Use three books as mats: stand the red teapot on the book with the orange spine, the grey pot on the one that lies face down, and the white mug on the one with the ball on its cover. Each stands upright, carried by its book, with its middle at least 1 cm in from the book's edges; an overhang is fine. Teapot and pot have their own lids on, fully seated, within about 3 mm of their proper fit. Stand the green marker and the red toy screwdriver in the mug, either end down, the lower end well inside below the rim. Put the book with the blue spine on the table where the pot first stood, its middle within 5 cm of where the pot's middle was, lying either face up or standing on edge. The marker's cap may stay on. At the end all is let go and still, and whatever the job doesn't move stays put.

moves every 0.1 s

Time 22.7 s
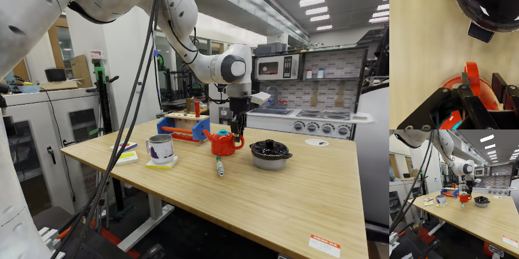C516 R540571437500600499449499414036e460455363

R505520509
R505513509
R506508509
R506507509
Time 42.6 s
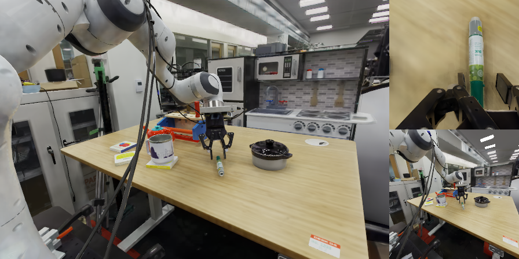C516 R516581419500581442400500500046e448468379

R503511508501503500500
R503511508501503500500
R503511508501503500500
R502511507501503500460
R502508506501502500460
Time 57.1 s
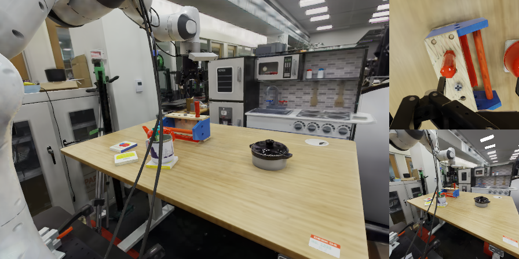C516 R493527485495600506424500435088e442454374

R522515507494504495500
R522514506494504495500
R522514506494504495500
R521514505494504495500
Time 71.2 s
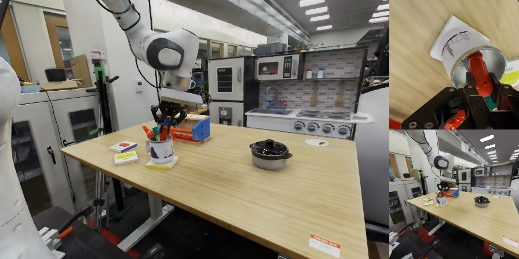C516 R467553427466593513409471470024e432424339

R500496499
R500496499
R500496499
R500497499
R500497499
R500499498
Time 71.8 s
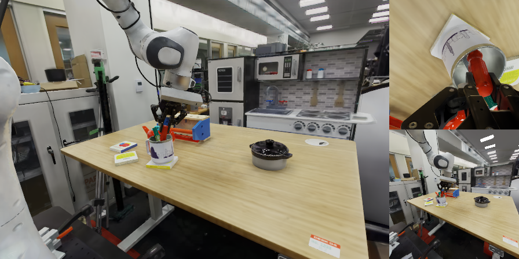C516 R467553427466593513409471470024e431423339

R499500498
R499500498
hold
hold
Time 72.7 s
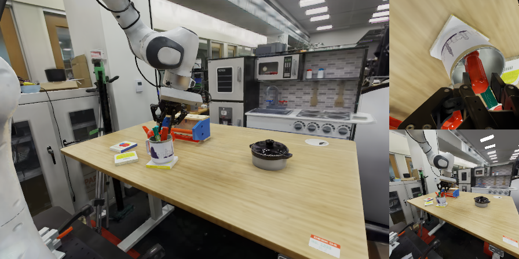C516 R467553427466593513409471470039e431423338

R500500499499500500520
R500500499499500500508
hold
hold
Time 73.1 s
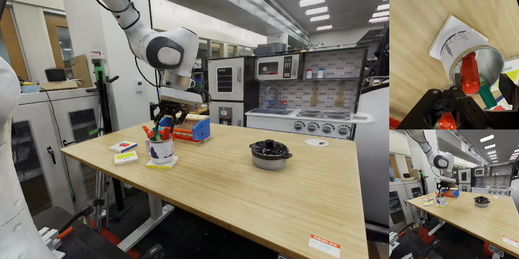C516 R466553427466593513409471470053e431423338

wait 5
R501491500
R501482500
R515475501500499498535
R528471501500497496535
R541483501500496495534
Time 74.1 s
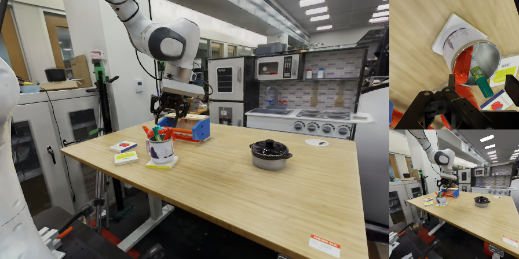C516 R470546427467594513409473468073e431422336

R548497502499495494521
R551510503499494493510
R538515504499494495500
R539521507498493495500
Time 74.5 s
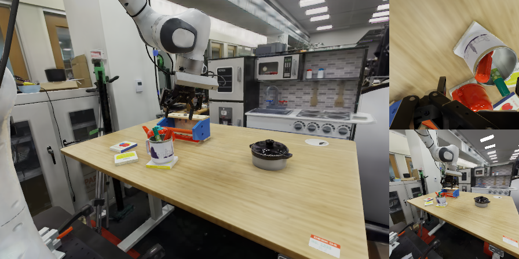C516 R482543426472595512408478466088e433423336

R543524508498492495500
R550525509498491494500
R541522508498492495500
R543522508498492495500
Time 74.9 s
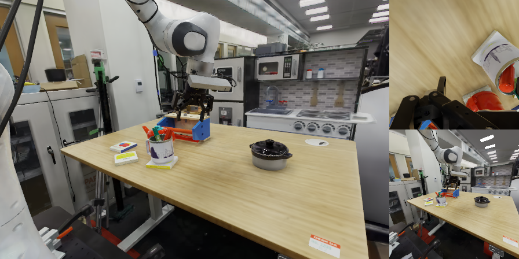C516 R492547426476597510409482463088e437426342

R545522508498491494500
R551522508498490493500
R540520508498492495500
R542521508498492495500
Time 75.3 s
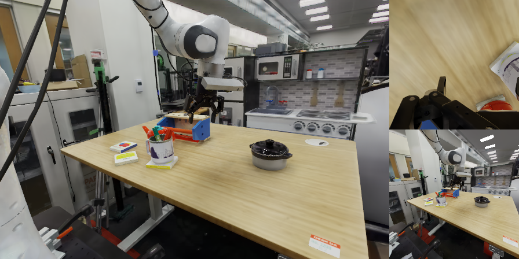C516 R503549427481598509410486458088e441430346

R544522508498491494500
R551523508498490493500
R541521507498492495500
R543522507498492495500
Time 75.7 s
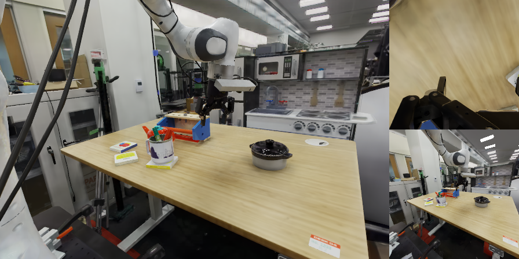C516 R514552428485599507412490454088e445434350

R545523508497491494500
R551524508497490493500
R540521508497492495500
R542523508497491495500
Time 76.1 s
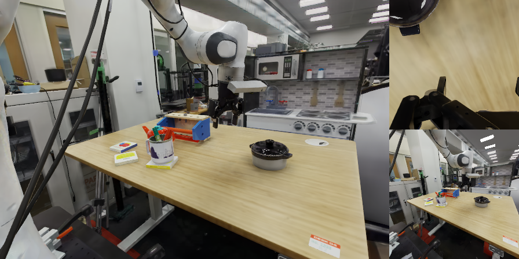C516 R526555428490599506414494450088e450439354

R544524507497491495500
R548524507497490494500
R540522507497491495500
R537521507497492495500
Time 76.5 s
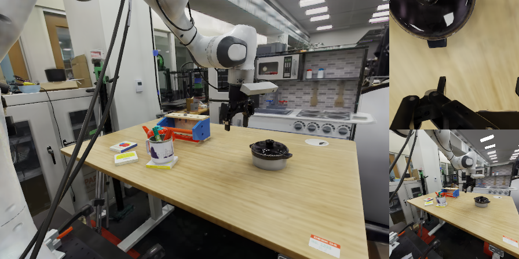C516 R536557429494600504416497446088e454444357

R532520507497492496500
R529519507497492496500
R527518506497492497500
R524517506497493497500
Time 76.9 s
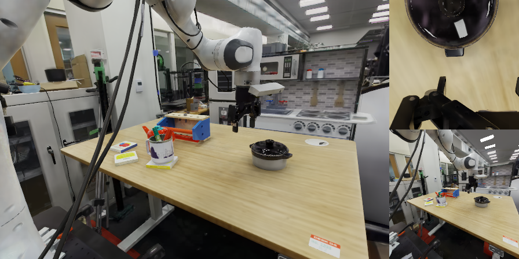C516 R543559429496600503418499443088e457448360

R519517506497494497500
R517516505497494497500
R515516505497494498500
R515516505497494498500
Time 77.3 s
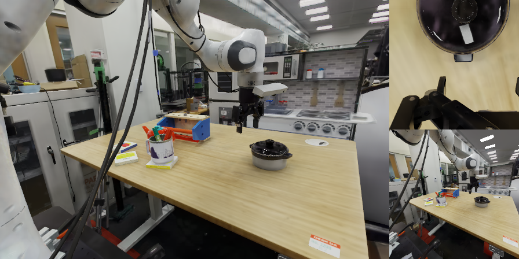C516 R547560430498600502418499442088e459451361

R516516505498494498500
R515516504498494498500
R512515504498494498500
R508515504498494498500
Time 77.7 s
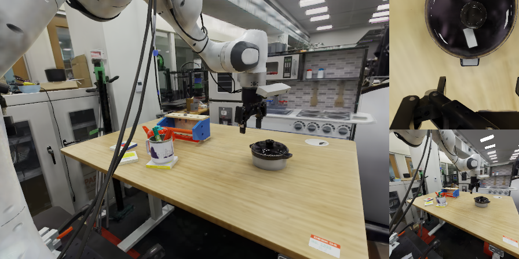C516 R550561430499600502419500441088e460453361

R506514504498495499500
R505513504498495499500
R505513504498495499500
R505512504498496499500
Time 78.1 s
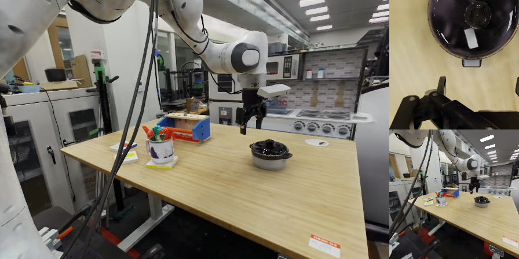C516 R550562430499600501421500439088e461454362

R504510503498497499500
R502505502
hold
R499497500
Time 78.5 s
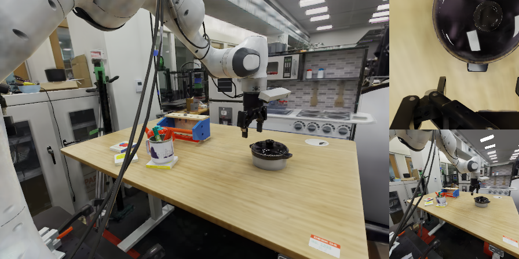C516 R551565431500600500422500437088e462457363

R498495500
R497496499
R497498498
R497498498
R497499498
R497499498
R497499498
R497499498
R497499498
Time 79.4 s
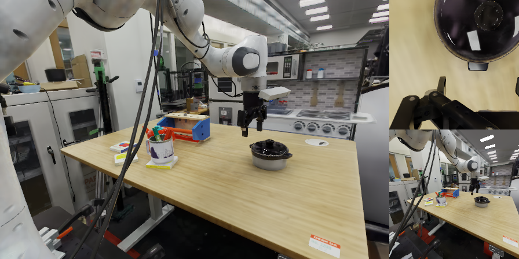C516 R552564431500600500422500437088e462457364

R497498498
R498498499
R498498500
hold
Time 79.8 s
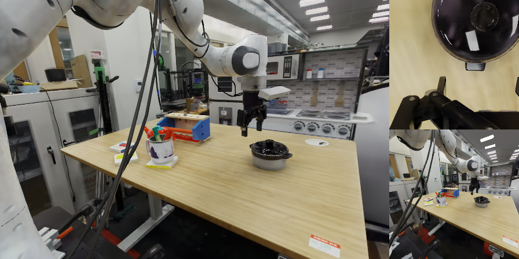C516 R551564431500600500422499438088e461456363

hold
hold
R501502502
R501501501
R501501501
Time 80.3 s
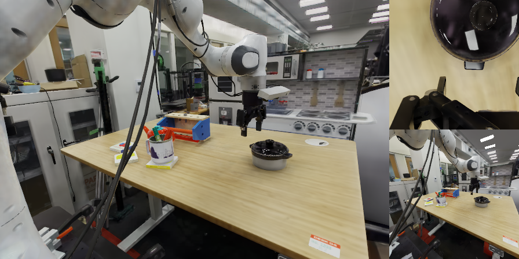C516 R551564431499600500422499437088e461456363

R502508501500501500462
R502515501500501500462
R502525502500501500463
R504534503501502499479
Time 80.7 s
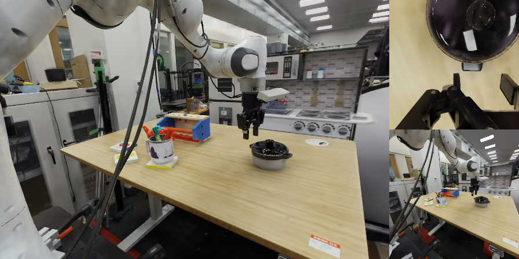C516 R550566430499600499422499437053e461456363

R506536504501502499494
R507536504
R507530505
R507525505
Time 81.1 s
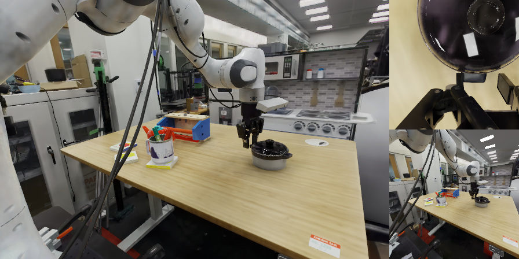C516 R549575429500600498422499437049e462459365

R507517506
R507511507502502500500
R507508507503502500500
R507506507503502500500
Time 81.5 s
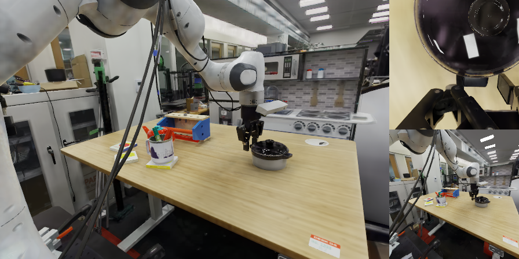C516 R549576429500600498422499437049e462460365

R507506507503502500500
R507506506502502500500
R506506506502502501500
R505506506
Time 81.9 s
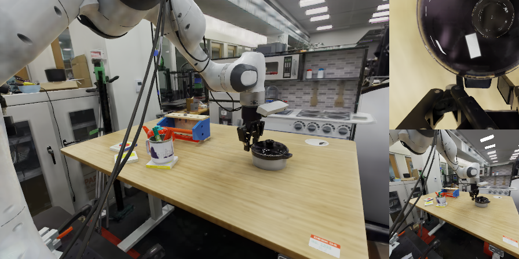C516 R550577430500600499422500438049e463461365

R504504505501501501460
R502502503501501500460
R500500502500500500460
R499498500500500500468
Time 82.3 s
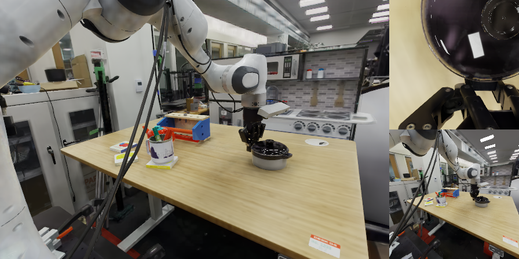C516 R552578431500600500421500439031e464463366

R498498499500500500469
R498498499500500500469
R498498499500500500469
R498498499
R498498499
R498498499
R498498499
R498490499
R498481499
R498470499
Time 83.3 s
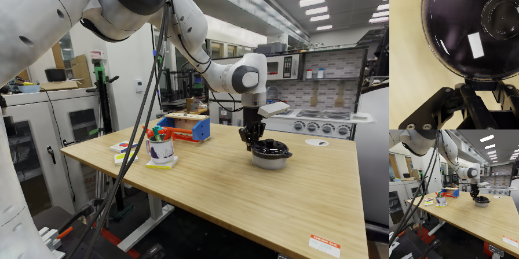C516 R552577432500600501421501439031e464462366

R498460498
R497466497
R497475495
R497487494
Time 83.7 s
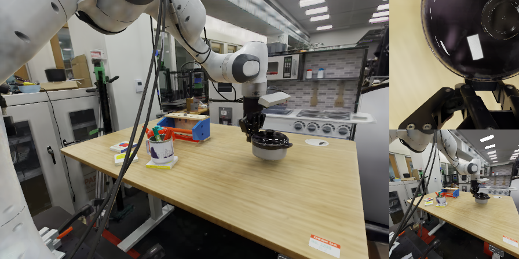C516 R552569433500600503421502439031e463459364

R497495493
R497498492497500500490
R498498492497500500490
R498498493
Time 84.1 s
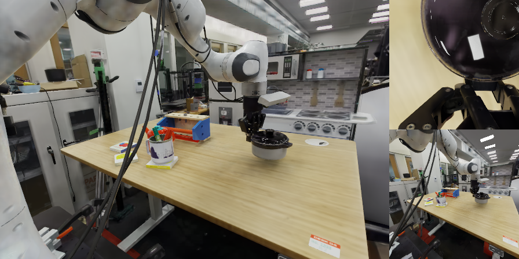C516 R551569432499600502421501439031e462458364

R499497495
R499497496
R499497497
R500497498
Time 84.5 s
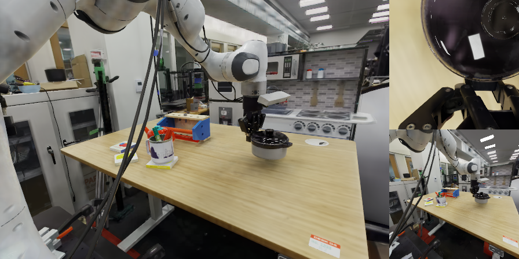C516 R551568431500600501421500439031e462458364

R500498498
hold
hold
hold
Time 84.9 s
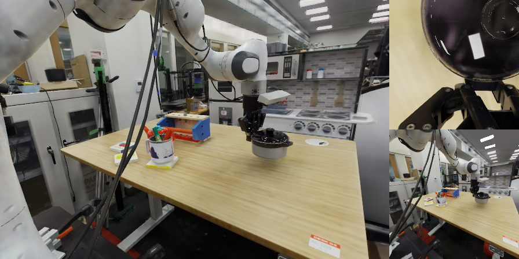C516 R551568431500600500421500439031e462457364

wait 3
R494495503500501500490
R487489504500502500490
R472476507500505500490
R460466509500507500490
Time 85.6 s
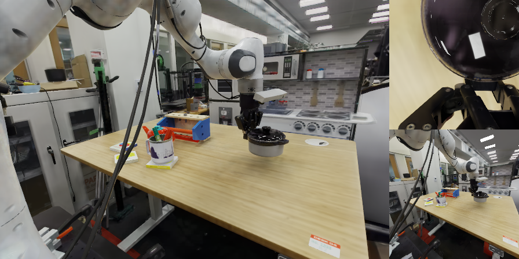C516 R547565433500600500419500441031e459455364

R448455509500508500490
R442449508500509500490
R439447507500510501490
R438448505500510501490
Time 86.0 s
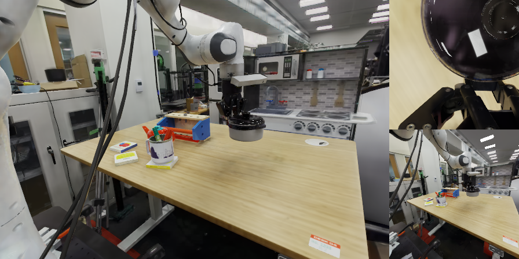C516 R531551438500600500414500449031e449443361

R439450505501510501490
R440452506501511500490
R446461505501510500490
R451469505500509500490
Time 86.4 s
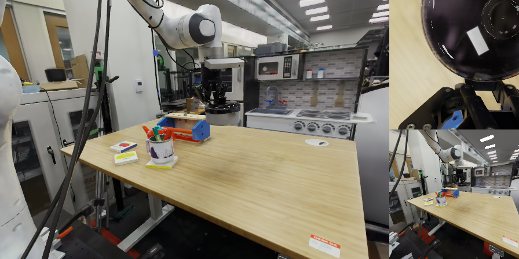C516 R512537441500600500409500459031e439434354

R456476505500508500490
R472485503500506500490
R472488505500506500490
R469490506501507500490
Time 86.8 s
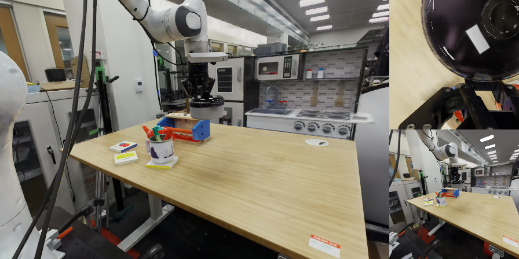C516 R501532443499600500406499465031e434429350

R463489508501508499490
R469490507501506499490
R467491509501506499490
R465492510502506500490
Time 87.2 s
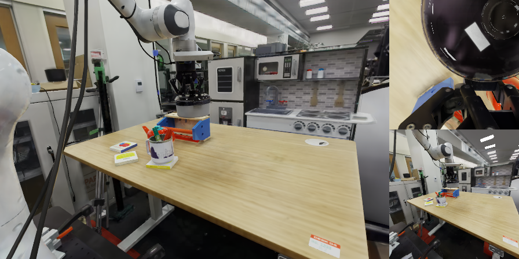C516 R490530445499600499404499472031e430427347

R461494511502507500490
R469495510502506499490
R467496511502506499490
R466496512502507499490
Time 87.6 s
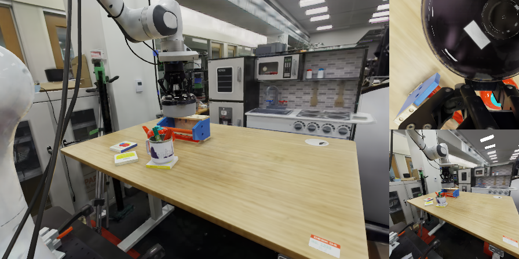C516 R478530447499600498402499479031e427426346

R461496514502508499490
R470496512503506499490
R468496513503506499490
R466496513503507499490
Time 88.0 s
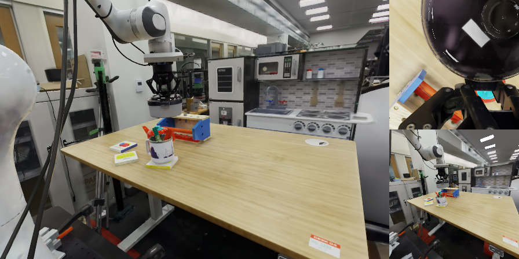C516 R467530449499600498401499486031e425425345

R461496514503508499490
R469496513503506499490
R467496514503506499490
R466496514503507499490
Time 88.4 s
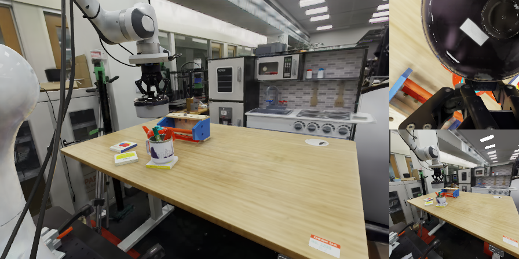C516 R455530452500600498400499493031e422424344

R461496515503508500490
R470496514503506500490
R468496514503506500490
R467496515503507499490
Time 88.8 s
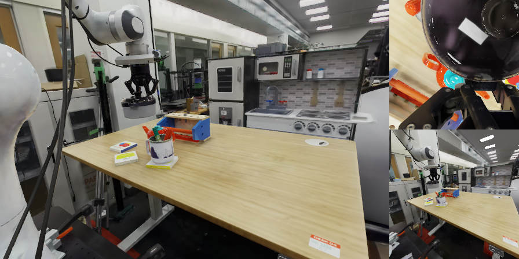C516 R444530454499600498400499500031e420424344

R461496516503508499490
R468496514503506499490
R467502515503506500490
R468507516503506500490
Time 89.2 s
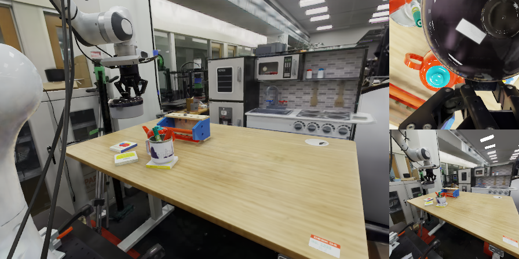C516 R433530456500600498400500507031e418424344

R464512517502507500490
R474511516502505500490
R482524516502504500490
R492536516502503500490
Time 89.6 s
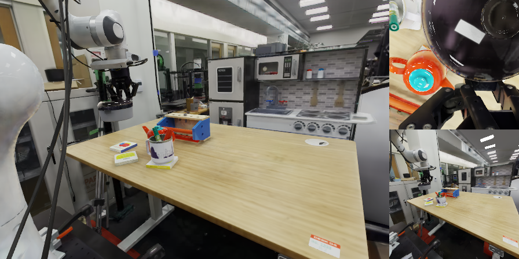C516 R424533457500600499401500512031e416425345

R496548516502503500490
R497540515
R497542515
R498543515
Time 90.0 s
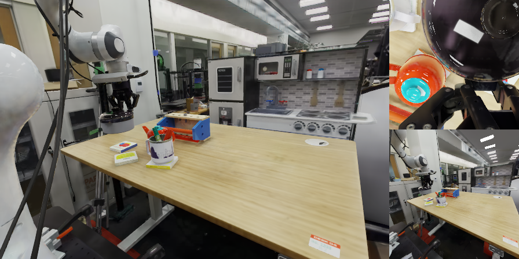C516 R423545457501600499401501513031e415427350

R498547514
R498539513
R498541513
R498540514502501502490
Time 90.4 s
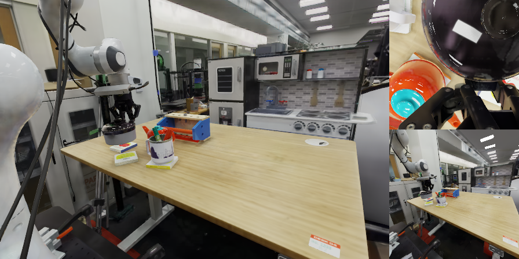C516 R423556457502600499401503512031e414430355

R498540514502502503490
R498536514502502503490
R498532513502502503490
R498527513502502503490
